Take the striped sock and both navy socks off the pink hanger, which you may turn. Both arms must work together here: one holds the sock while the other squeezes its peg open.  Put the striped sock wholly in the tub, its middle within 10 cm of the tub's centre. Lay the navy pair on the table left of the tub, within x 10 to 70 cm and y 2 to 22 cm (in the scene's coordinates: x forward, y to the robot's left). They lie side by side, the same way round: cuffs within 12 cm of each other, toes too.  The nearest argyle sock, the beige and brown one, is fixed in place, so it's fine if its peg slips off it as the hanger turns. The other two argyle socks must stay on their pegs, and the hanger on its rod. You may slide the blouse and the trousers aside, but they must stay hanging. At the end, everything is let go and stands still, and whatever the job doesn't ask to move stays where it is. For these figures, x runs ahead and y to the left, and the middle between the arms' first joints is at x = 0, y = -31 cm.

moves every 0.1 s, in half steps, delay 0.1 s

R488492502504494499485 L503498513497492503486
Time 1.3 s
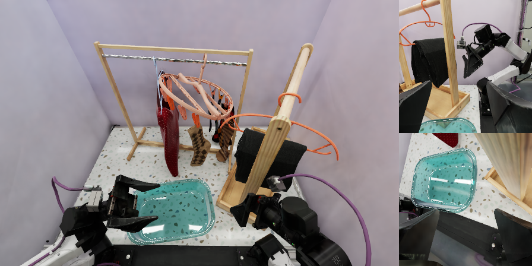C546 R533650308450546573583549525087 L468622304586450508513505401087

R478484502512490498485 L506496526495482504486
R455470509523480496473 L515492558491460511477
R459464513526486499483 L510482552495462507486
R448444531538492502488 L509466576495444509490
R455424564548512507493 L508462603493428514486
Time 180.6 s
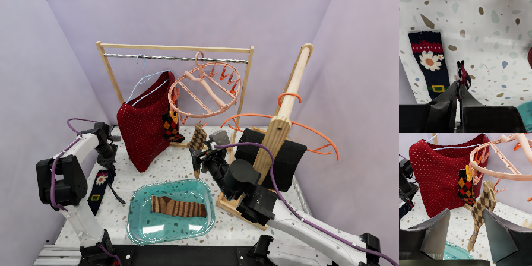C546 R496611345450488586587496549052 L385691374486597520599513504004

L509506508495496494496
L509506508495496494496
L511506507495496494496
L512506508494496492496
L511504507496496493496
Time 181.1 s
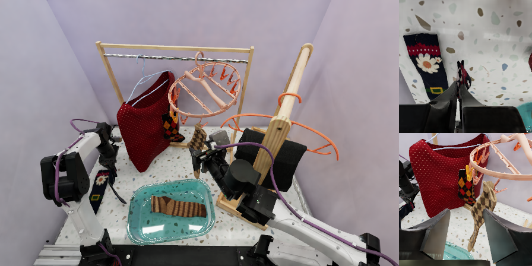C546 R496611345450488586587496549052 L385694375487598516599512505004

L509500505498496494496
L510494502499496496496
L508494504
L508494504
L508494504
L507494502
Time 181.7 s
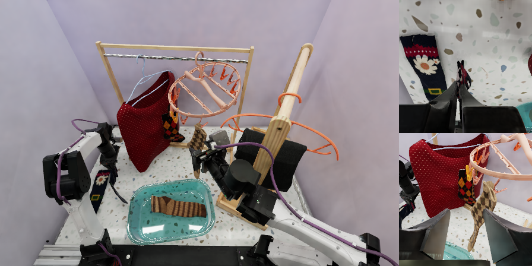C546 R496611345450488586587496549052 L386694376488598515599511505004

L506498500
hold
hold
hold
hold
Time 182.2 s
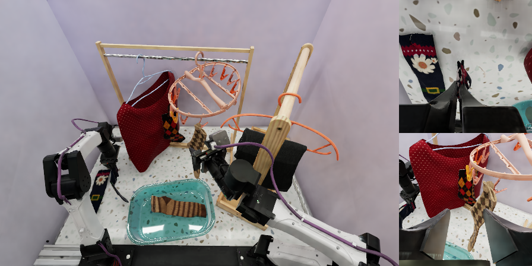C546 R496611345450488586587496549052 L387694375489598514599510506004

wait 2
L501502504500502497496
L504506507499504496496
L511516509498506491496
L516526510496508485496
L519532510493510482496
L522534513493512480496
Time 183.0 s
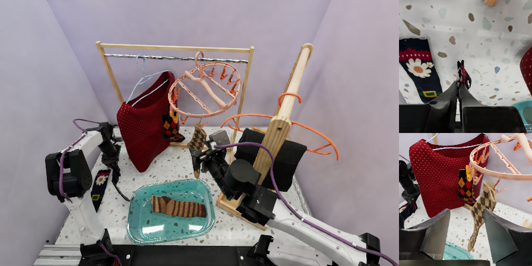C546 R496611345450488586587496549052 L388697377494599513600506506004

L517528511495514475496
L514522507497512469496
L504512502498510460496
L493504498499508452496
L485502494500506448496
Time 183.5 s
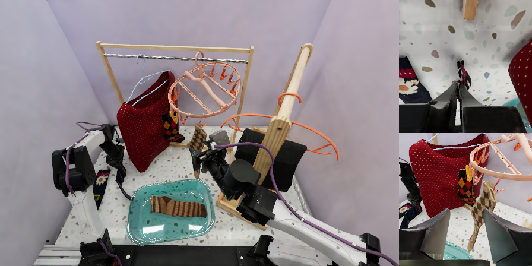C546 R496611345450488586587496549052 L392702380510599510599489501004

L488500489499506443496
L495502488501508442496
L503500487501510442496
L505498488502508449496
L508494485502508459496
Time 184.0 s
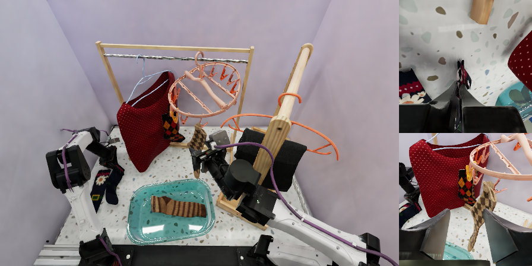C546 R496611345450488586587496549052 L387704381541591511591459502004

L510490487502506472514
L507490489503506485507
L498492491503506495515
L486494493503504503506
L478496492502504509513
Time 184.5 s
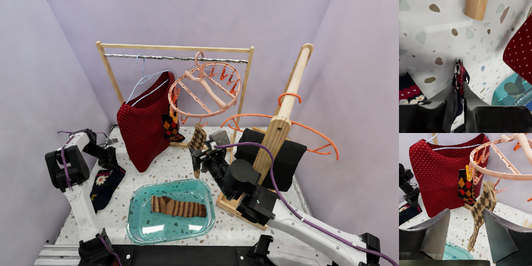C546 R496611345450488586587496549052 L387704381548587510588452501019

L471498493501504517508
L464502491501504523508
L461502494502502527500
L461504497503502526500
L465506495505502525500
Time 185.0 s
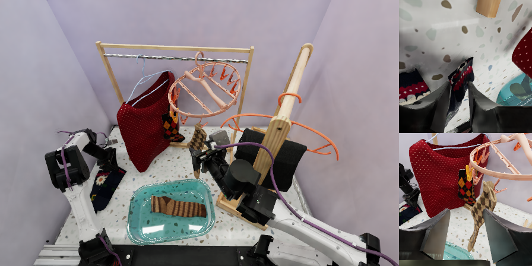C546 R496611345450488586587496549052 L384705380541591508591459501029

L474502493504502517500
L479500491503502513500
L485482492507500515500
L488468489513500515500
L490436485522496523506
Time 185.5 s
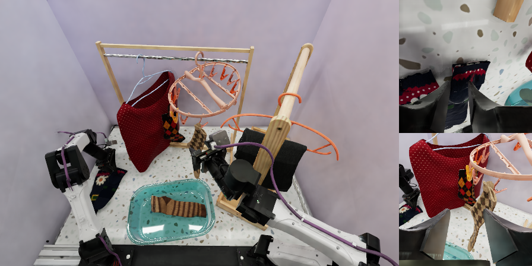C546 R496611345450488586587496549052 L381707380534594509594466500029

L488404486534492531506
L496376485548494535508
L504366486556496536500
L523366478562504534506
L538372474564510530500
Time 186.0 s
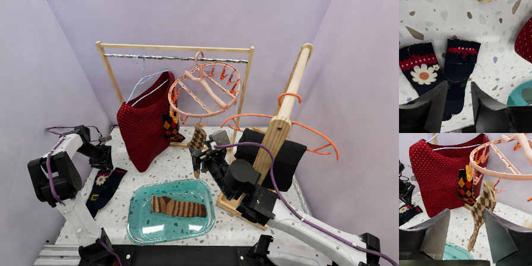C546 R496611345450488586587496549052 L382690375520594528598480497038

L544380468563512525500
L545382470563514525500
L533406480554512520500
L524432488543510517500
L508468501526506509500
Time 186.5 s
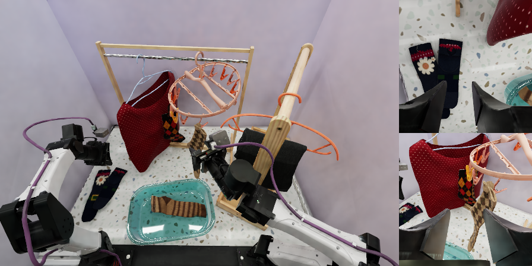C546 R496611345450488586587496549052 L392664367510579561599498486041

L500496506514504507500
L498508507507504505500
L498508507507504505500
L498510507505504503500
L498508507505504503500
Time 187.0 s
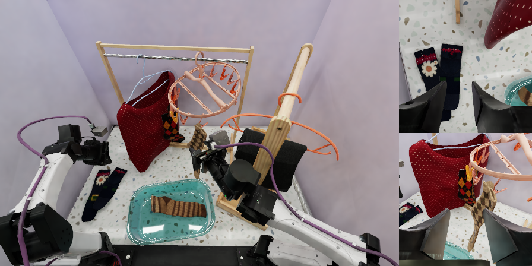C546 R496611345450488586587496549052 L392663368510577564599500486041

L498506504505504503500
L498500504505504503500
L500496503505502503500
L500492503
L500492500
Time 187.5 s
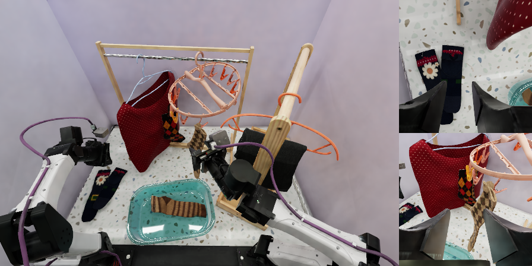C546 R496611345450488586587496549052 L392665368509576565599502484041

L502494499
hold
hold
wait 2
L492512491494498500491
L484520484488496502491
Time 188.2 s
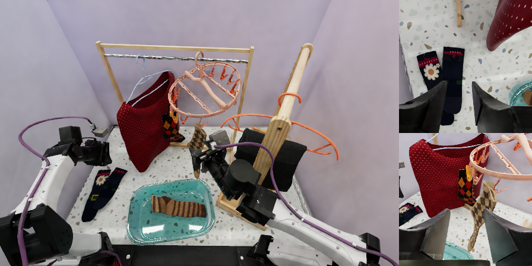C546 R496611345450488586587496549052 L392664368509575566599502484039

L469540469480492504482
L454560455470488507489
L449566451468486509492
L440578444461484509488
L439584439459484511489
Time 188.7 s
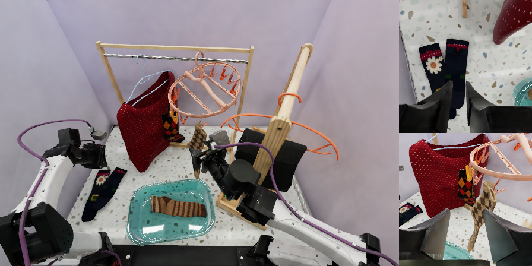C546 R496611345450488586587496549052 L387669364505580560599504487019

L439582439459484511492
L436584433456484510489
L436582433456484510489
L438578435459484511494
L441582432456484510500
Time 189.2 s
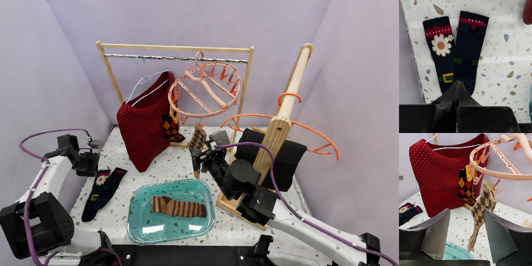C546 R496611345450488586587496549052 L378679357497589546599507493000

L441584432455484512500
L450570440461488509500
L454576442461490509500
L457576445462492511500
L459580451464492510500
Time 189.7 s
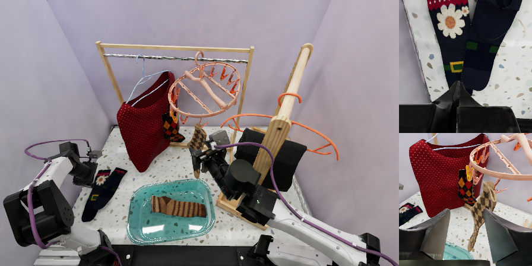C546 R496611345450488586587496549052 L370691349490595528599511497000

L459582454464492510500
L465570461471494509500
L470558468478494508500
L478546474484496506500
L482542479488496505500
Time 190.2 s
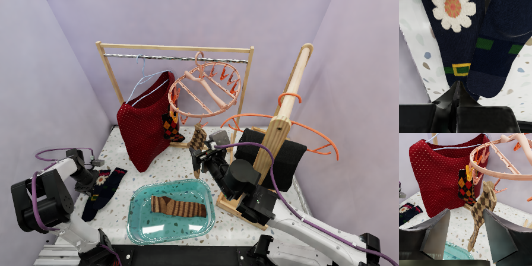C546 R496611345450488586587496549052 L367703345487598515599513497000

L485534482488496505500
L488530479488496502500
L490524479488496502500
L495520478488496502500
L504518476487496500500
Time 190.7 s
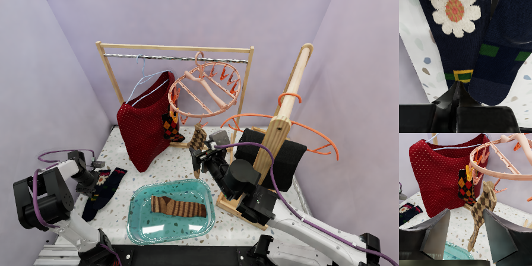C546 R496611345450488586587496549052 L366706345486598515599515497000

L511516475487496500500
L518514477487496500500
L520512478488496502500
L523510481490494501500
L523506481491492502500
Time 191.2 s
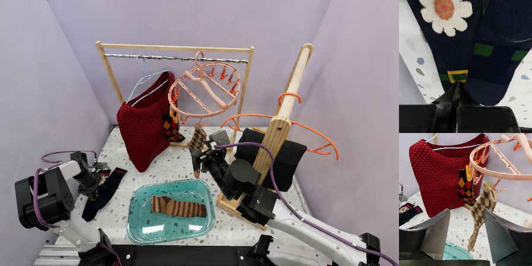C546 R496611345450488586587496549052 L369708344487598513599514495000

L521502482493492504500
L520500483493492504500
L518498485495492504500
L517498483495490504500
L516498482494490505500
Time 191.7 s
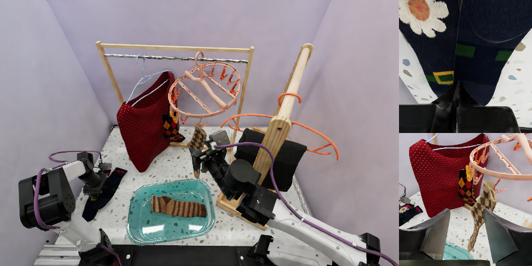C546 R496611345450488586587496549052 L373709344487598512599514495000

L517498483493490504500
L511498485493492504500
L507500481493492504500
L500490479494492502500
L498482478497492500500
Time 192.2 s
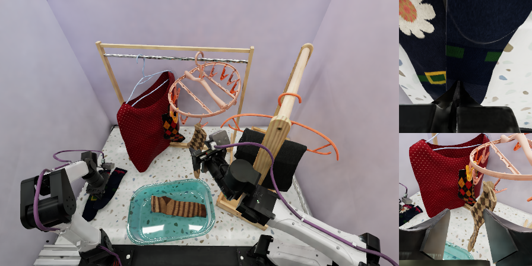C546 R496611345450488586587496549052 L376709344487598513599514495000

L497456484503494497514
L498436486506496492509
L516416494515502487519
L530400508524506485510
L553388526531514484522
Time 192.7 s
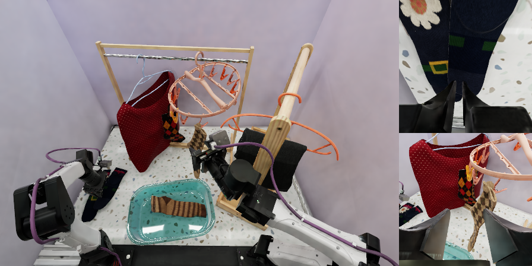C546 R496611345450488586587496549052 L377701344489597520599512497015

L568384534536518483514
L577386539536520483522
L584390541536522480513
L582394538536518480516
L579396538536516480507
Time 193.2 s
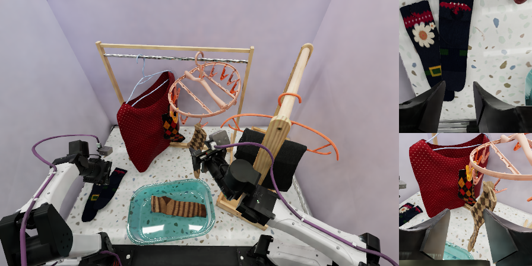C546 R496611345450488586587496549052 L390678353501588548599507485047

L563414531527510483505
L547430525521508485500
L527456517511502488500
L515474508504498492500
L507482505502496493500
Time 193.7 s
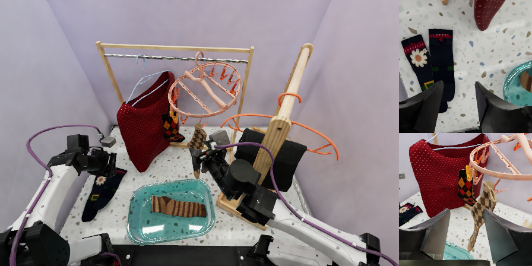C546 R496611345450488586587496549052 L399669357510580559597504478051

L504480505502496496500
L501482504
L501482504
L501484504
L501492502
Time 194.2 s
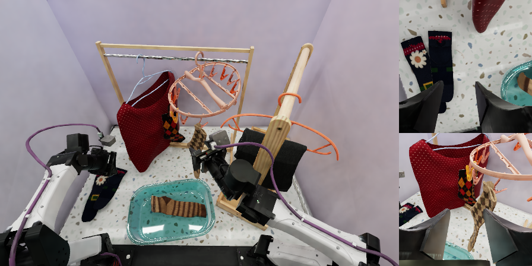C546 R496611345450488586587496549052 L399667358510580560598503479051

hold
L500504497
L500504497
hold
hold
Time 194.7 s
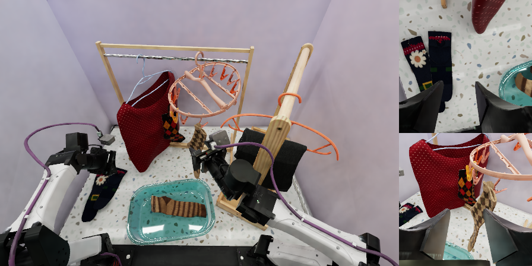C546 R496611345450488586587496549052 L399666358510580560598502480051

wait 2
L490512498494498500500
L482522494489496499500
L463544484477492498507
L447560477469488497507
L445558475470490499505
L444560471469492497500
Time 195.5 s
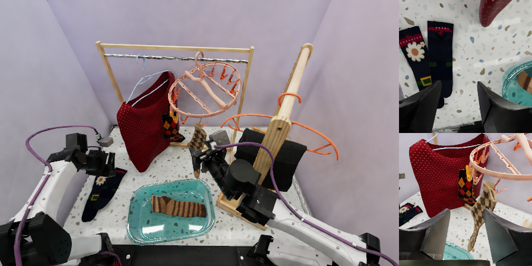C546 R496611345450488586587496549052 L395672356510585552599498485058

L443560469467492499500
L443558469467492499500
L442566468465492498505
L441568464463494500505
L442562465466494500500
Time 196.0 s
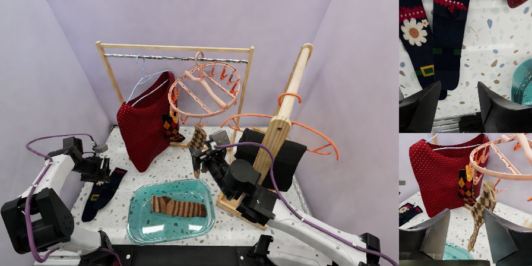C546 R496611345450488586587496549052 L385685352511594533599491495062

L442568462466496500500
L449570461466498500500
L462554467474502501500
L470554468476504499500
L476548471480506498500
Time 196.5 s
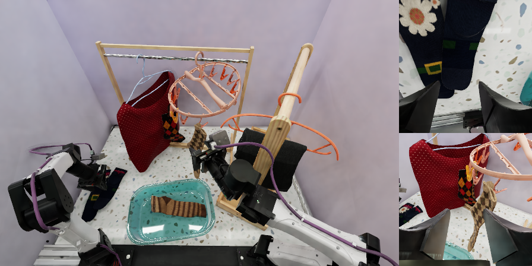C546 R496611345450488586587496549052 L378696348513597519599487500062

L477544472480506498500
L478546474483506499500
L481538477487506500500
L483528483491506502500
L484526484493506504500
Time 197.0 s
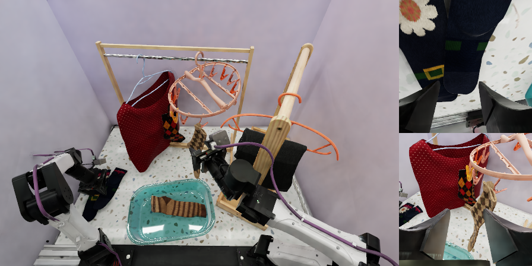C546 R496611345450488586587496549052 L376703346517598511599483500062

L487526485493504504500
L489528483493504504500
L489530481493504504500
L492532478491504502500
L495534475491504502500
